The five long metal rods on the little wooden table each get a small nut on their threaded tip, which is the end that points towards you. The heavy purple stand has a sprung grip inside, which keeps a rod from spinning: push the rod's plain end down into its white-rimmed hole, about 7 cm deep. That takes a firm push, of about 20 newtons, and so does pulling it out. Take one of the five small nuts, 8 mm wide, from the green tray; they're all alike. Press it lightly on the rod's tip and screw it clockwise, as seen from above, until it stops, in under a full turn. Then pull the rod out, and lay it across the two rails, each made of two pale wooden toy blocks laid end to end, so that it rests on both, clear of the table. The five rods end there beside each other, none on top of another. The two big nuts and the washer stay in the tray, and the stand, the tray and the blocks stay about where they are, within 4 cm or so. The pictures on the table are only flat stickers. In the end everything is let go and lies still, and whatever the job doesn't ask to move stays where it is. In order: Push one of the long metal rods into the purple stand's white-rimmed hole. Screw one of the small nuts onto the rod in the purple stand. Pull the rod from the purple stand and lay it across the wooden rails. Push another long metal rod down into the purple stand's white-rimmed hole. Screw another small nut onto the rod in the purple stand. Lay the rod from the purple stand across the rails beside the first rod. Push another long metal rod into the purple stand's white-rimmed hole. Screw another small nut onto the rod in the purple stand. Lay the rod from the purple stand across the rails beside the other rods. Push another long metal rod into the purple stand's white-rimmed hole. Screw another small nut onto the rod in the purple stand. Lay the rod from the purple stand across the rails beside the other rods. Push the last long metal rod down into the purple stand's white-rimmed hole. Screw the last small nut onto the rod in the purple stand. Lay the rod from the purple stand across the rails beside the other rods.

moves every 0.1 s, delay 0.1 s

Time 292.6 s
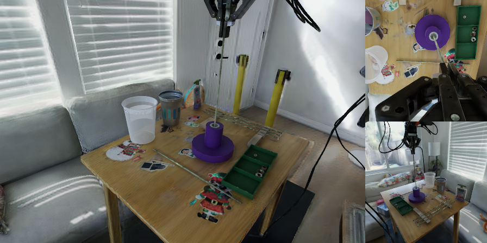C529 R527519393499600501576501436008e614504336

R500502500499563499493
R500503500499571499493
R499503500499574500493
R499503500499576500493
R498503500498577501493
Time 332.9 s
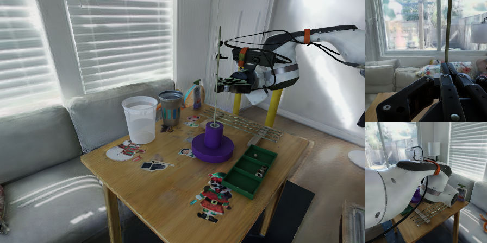C529 R525553393433491426426503567004e668526383

R501572497512504489496
R501572497512504489496
R501572497512504489496
R501572497512504489496
R501572497512504489496
R501572497512504489496
R500500500500500500496
hold
R500495500
R500495500
R500495500
R501506499506502496496
R503517497512505491496
R502525497512505490496
R502534498511505490496
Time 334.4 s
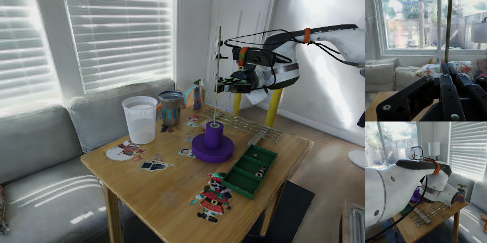C529 R525553393433493426426502567005e668525382

R502536498509505491496
R502538499507504492496
R502540499506504493496
R502542499506504493496
R502544499506504493496
R502546498506504493496
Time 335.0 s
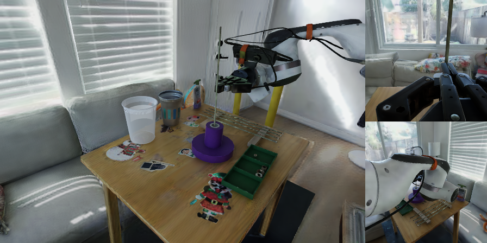C529 R525554393432497426426501568005e668522380

R501547498506504493496
R501547497506504493496
R501548497506504494496
R500549497506504494496
R500550497506504494496
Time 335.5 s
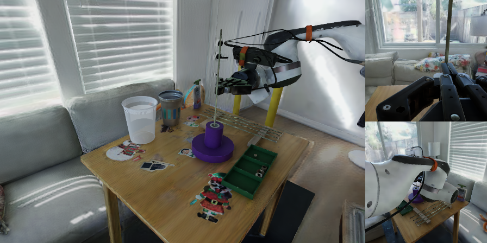C529 R526555393432497427427502568004e668522380

R500551498506504494496
R500552498507504494496
R500553497507504494496
R500556497507504494496
R500558497507504494496
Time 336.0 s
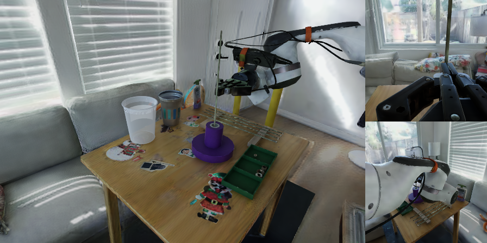C529 R526556393432496427427502568004e668523381

R500558498507504493496
R500555498507504493496
R500500500500500500496
hold
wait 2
R500499500500500500528
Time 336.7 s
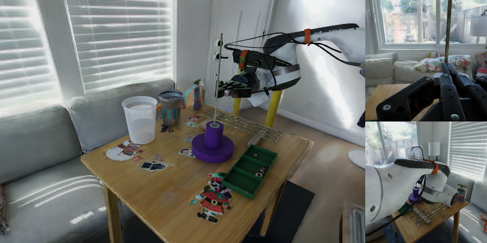C529 R526557393432496427426502568004e668523381

R500499500500500500528
R500499500500500500525
R500500499500500500515
R500500496502500499506
R499499493504501499500
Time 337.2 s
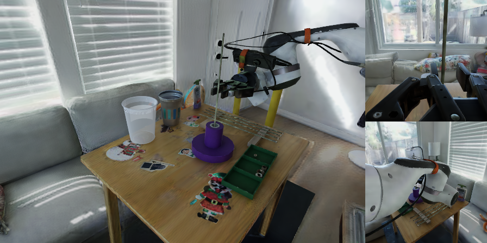C529 R526557394432496427427502568032e668523381

R499498492505502498500
R499500493505502498500
R500503495504502498500
R501506497503502498500
R502506497502502498500
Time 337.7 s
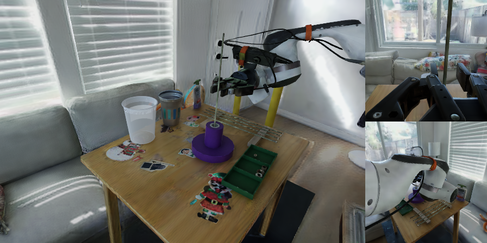C529 R525555392433498426426500567032e667522380

R502506498502502498500
R502506498502502498500
R502505497502502499500
R501504497
R500503497
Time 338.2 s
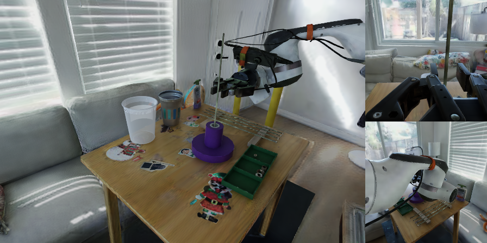C529 R525556392432500427427501568032e668521379

R500501499
hold
R499498501
R499498501
R499498501
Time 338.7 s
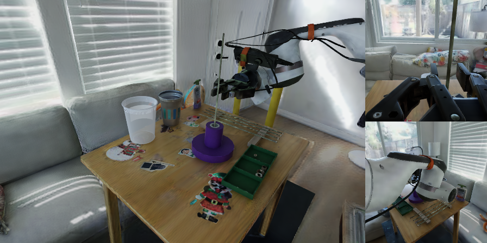C529 R526557391431501427427500569032e668520378

R499498501
R499498501
R499498501
hold
hold
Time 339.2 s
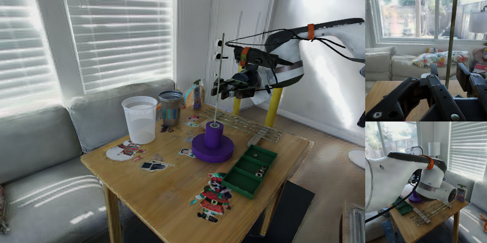C529 R526557391431501427427500569032e668520378

Re491491493
Re482482486
Re473473479
R501503498e464468473
R499502499502499497500e459466469
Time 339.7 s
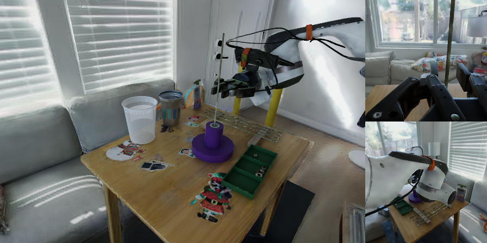C529 R526556392431497428428500569032e665517375

R498500500503499497500e456467466
R498499500503500498500e455471466
Re457476468
Re459481470
R502501501e461487474
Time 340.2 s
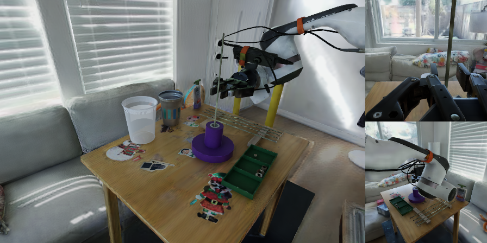C529 R525556391431501427427500569032e650507364

R502502501e463492479
R501502501
R500502500497500501500
R500502500497500501500
R502501501497500502500
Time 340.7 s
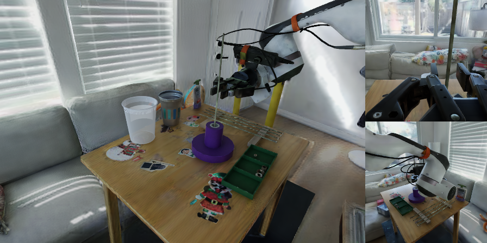C529 R525556391431503428428499569032e639503356

R502500502
hold
hold
hold
hold
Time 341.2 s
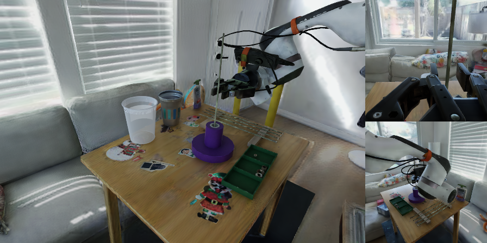C529 R526557391431500428428500569032e639503357

hold
hold
hold
hold
R500499501500500499468
R500499501500500499468
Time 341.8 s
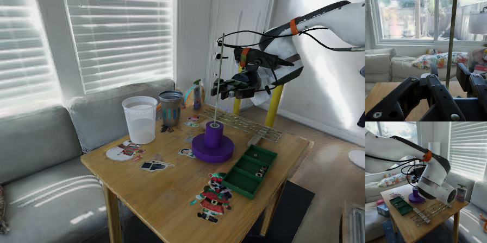C529 R525557391431499428428500569029e639503357

R500499501500500499472
R500499501500500499482
R500500500500500499493
R500500500500500499495
R500500500500500499495
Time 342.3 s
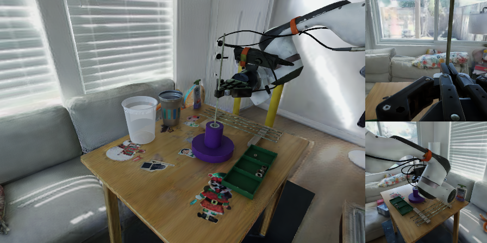C529 R525557391431499428428500569005e639503357

R500500500500500499495
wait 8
R500508500502500498495
R500516500503500496495
R500524499505500494495
R501531499506501493495
R501537499506501493495
R501542499506501493495
R501543498505501494495
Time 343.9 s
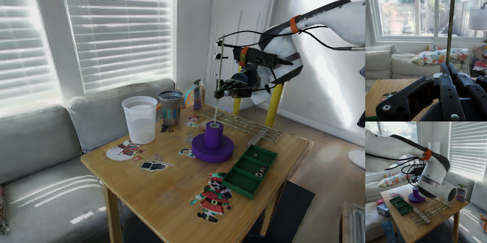C529 R525558392431504428428501569005e638503357

R501543497504501495495
R501545497503501496495
R501547497503501496495
R501548497503500497495
R501550497503500497495
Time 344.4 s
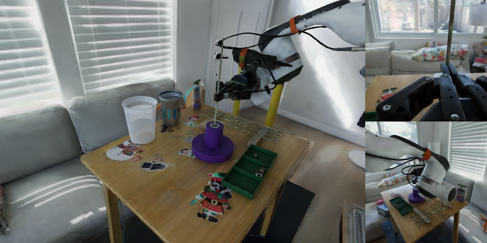C529 R525560392431505428428501569005e638503357

R501550497503500497495
R501550497503500497495
R501529498500500500495
R501508499498499503495
R501508499498499503495
R501509499498499503495
R501509499498500503495
R501509499498500503495
R501509499498500503495
R501509499498500503495
R501509499498500503495
R501509499
R501509499
R501509499
R501509499
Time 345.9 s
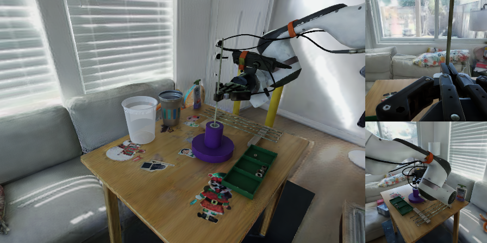C529 R525560392431500427427502569005e638504359

R501509499
R501509499
R501504499502500500527
R501499499502500500527
R501499499502500500525
R501498499503500500515
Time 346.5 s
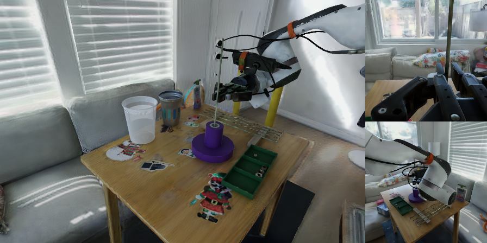C529 R525560392431500427427502569022e639504359

R509498507505499499505
R518498516508498499500
R524501515514494497500
R526502511520490496500
R524503502523487496500
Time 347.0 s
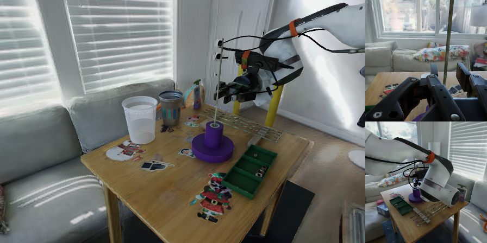C529 R529562395433506426426499567032e639504360

R520504496525486495500
R518505492526486495500
R517505489527486495500
R517504488528486494500
R518504488528486494500
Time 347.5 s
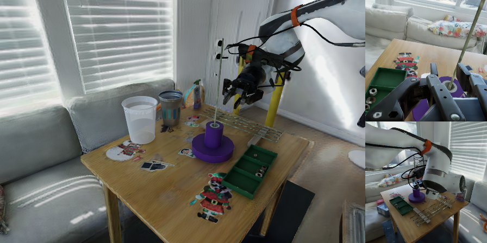C529 R537567395446530422416487553032e639503358

R518505489529486494500
R517506490529486494500
R516509491529487494500
R516510492529487494500
R517513492529487494500
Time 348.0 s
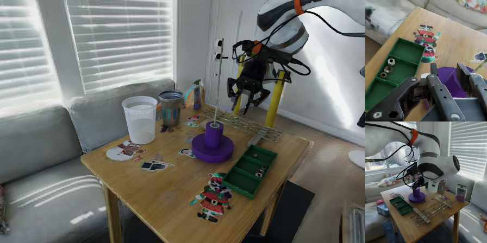C529 R543571391462556427408481533032e637500349

R518516491530487494500
R519518491530487494500
R520520490530487494500
R521521491530487494500
R521523491530487494500
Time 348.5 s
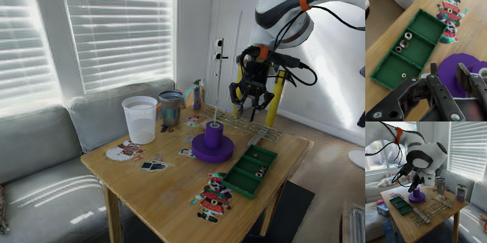C529 R549578389478580444402480509032e635497334

R522525492530487494500
R523526493530487493500
R524526494530487493500
R524526495530486493500
R523524496529487494500
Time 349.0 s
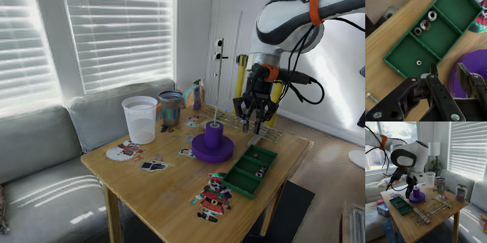C529 R554588386491595469402487489032e635496317

R521521498526489495500
R519518500523490495500
R516511503518493496500
R513509504514494497500
R509507506511495498500
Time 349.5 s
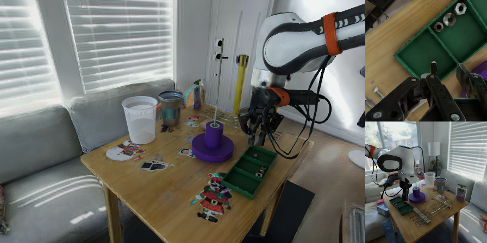C529 R558595383497599488403495477032e635498303

R507507507510496499500
R505508506509496499500
R505508506509496498500
R504508505509496498500
R504504505508496499500
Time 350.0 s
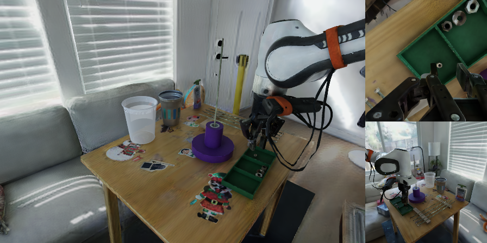C529 R559599384499600494403497474032e635499300

R503501505507497499500
R504498506506497499500
R503497506506498499500
R503497506506498499500
R503498506505498499500
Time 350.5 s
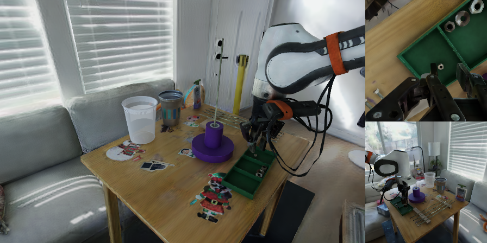C529 R560600384500600496404498473032e635499299

R503498504504498500500
R502498502503499500500
R501499501
hold
hold
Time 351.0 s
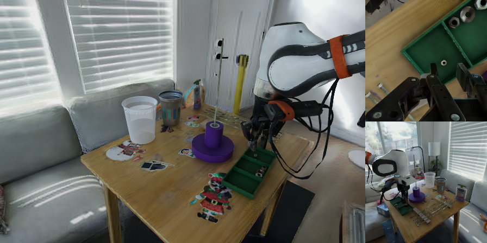C529 R560599385500600501404500472032e635500296

hold
hold
hold
R499504500499499500485
R499508500499498500485
R499511500499497500489
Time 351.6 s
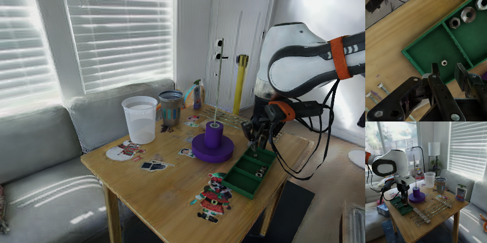C529 R561599385500600501404500471023e635500296

R499513499
R499512499
R498512499
R498511500
R498509500
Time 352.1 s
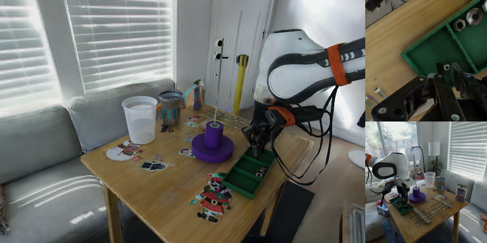C529 R561603385500600501405501469017e635500297

R498508500
R498507500
R498505500
R498504501
R498502501
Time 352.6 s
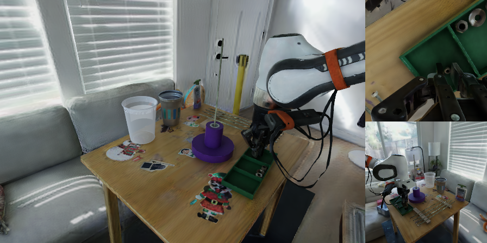C529 R561605385500600501405501469017e635499298

R498502501
R498502501
R498502501
R498501501
hold
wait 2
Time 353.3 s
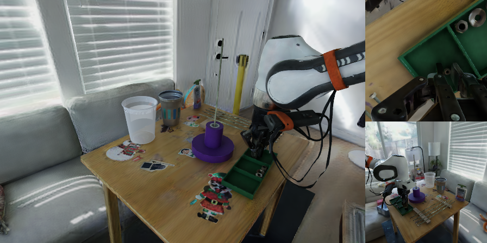C529 R561606384500600500405500469017e635499299

R499499501
R499499501
hold
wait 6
R500500499500500500483
R500500499500500500483
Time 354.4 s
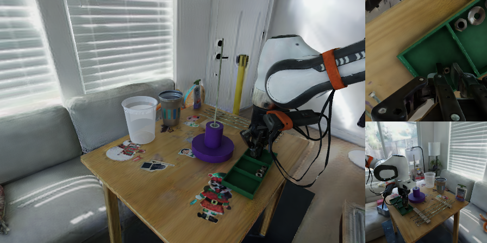C529 R560606385500600500405500469014e634499299

R500500499500500500487
R501500499500500500493
R501500500500500500493
R501500500500500500493
R500488500
R500476500500499500493
R499464500500492500493
R500455500500484500493
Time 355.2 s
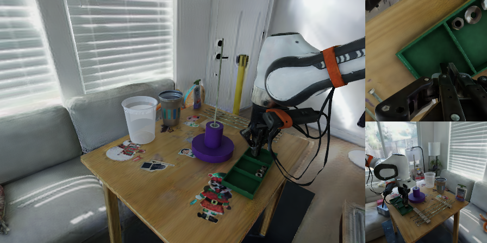C529 R560603385500600500405500468007e635499299

R499453499500477500493
R498455497499474500493
R497457496499472500493
R497458496499472500493
R496459497499471500493
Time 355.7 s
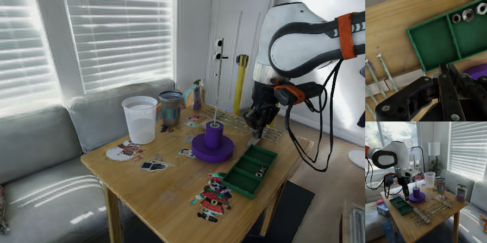C529 R558587386500600501419501441007e637499297

R496458497499471500493
R495458496499471500493
R494459496498471500493
R493459496498471500493
R493460497498470500493
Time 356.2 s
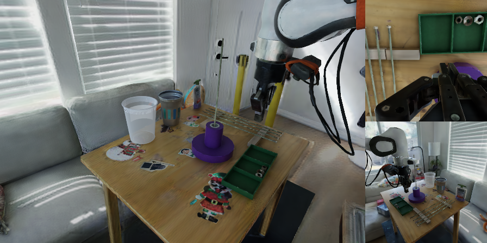C529 R557573387500600502440502420007e639499298

R492459497497470500493
R492459497497470500493
R491459497497470500493
R491458497498470500493
R490458497498470500493e497497516
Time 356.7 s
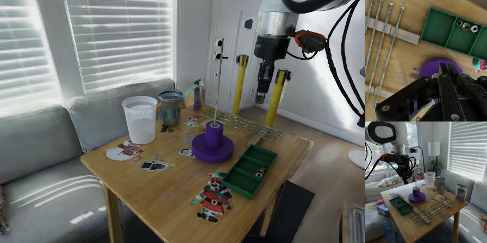C529 R555559388500600502471502404007e640497302

R489457496498470500493e496497517
R489457497498470500493
R489456498498470500493
R488456498498470500493
R486455498498469500493
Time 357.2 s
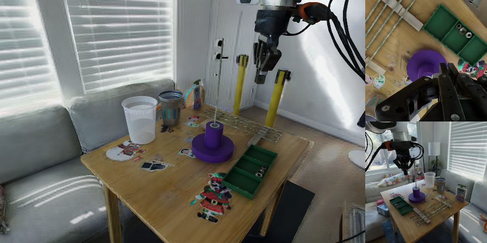C529 R553545388500600501505501400007e640496308

R484455498498469500493
R482454498499469500493
R479454498498469500493
R476453497498469500493
R473452498498469500493
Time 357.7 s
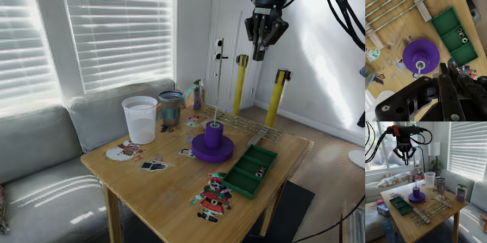C529 R549530390500600502538501408007e637496318

R470451499498469500493
R466455499498470500493
R463459500497471501493
R462472500496476501493
R463483499496481502493
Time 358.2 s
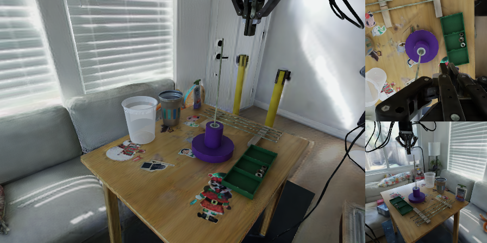C529 R541516392502600503566501425007e630498334

R466492498496486502493
R474494494496489502493
R479494491497491502493
R483493488498492502493
R485493487499493502493
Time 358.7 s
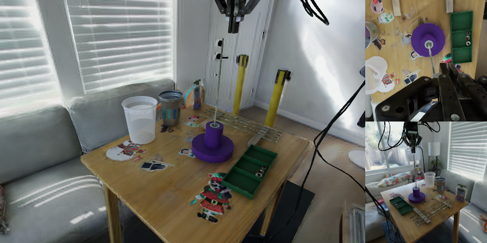C529 R532517396502600500573499432007e620504347

R486493486500493502493
R486493486500493501493
R486494486500493501493e487508506
R487494486500493501493
R489494485499494502493
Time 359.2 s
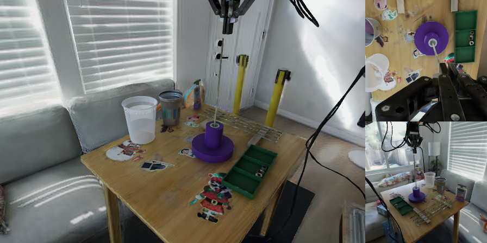C529 R528517397502600501576499435007e616507350

R493493486498496502493
R496491485499497502493
R497490484499497501493
R497490483500497501493
R497492485
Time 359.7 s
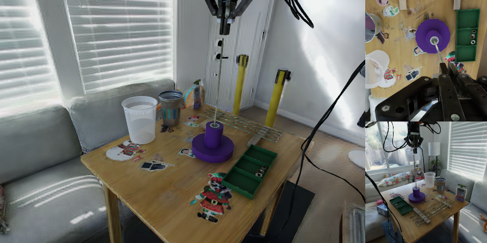C529 R527517396501600500577499436007e615508352

R497495490
R499498494
R501499498
hold
R502500501
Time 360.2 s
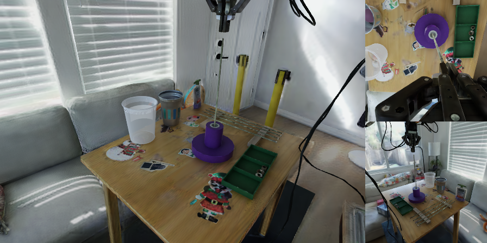C529 R526516393500600499579500438007e614508351

hold
hold
hold
hold
hold
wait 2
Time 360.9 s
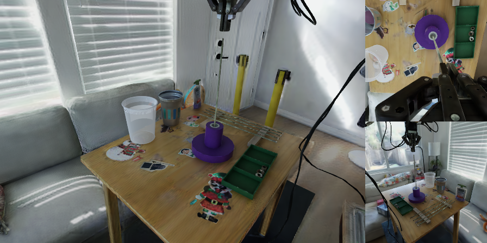C529 R527515393500600500578500438007e614508351

hold
hold
hold
hold
hold
hold
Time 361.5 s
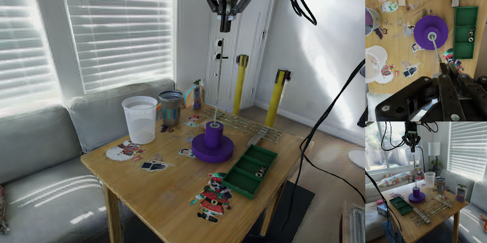C529 R527516393501600500578500438007e615508350

hold
R498503502
R497506502
R497506502
R498506501
R499505500
R500503500
R500502500
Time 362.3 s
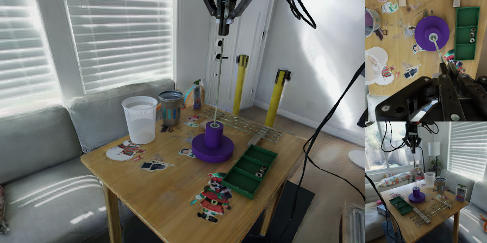C529 R526518394501600500578499437007e616507350

R500502499
R499501499
R499501499
R499501499
R498501499
